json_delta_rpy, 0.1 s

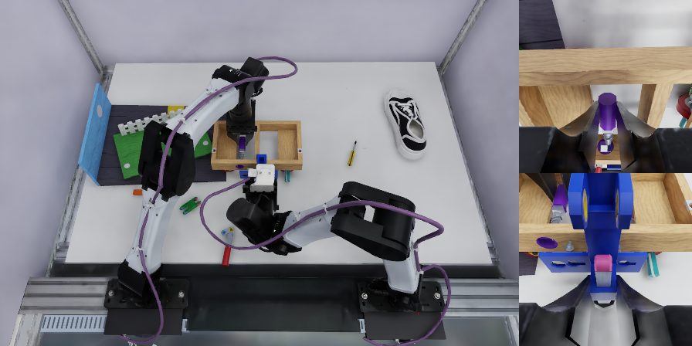R 277 27 71, 98 -1 -21, -1 -100 1, 24. L 410 83 79, 23 0 -97, -2 -100 0, 18. Camera -181 12 955, 48 2 -88, 1 -100 -2

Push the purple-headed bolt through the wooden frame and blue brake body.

{"right": {"grip": 0.14}, "left": {"position": {"x": 0.1, "y": 0.0, "z": -0.7}, "grip": 0.03}}
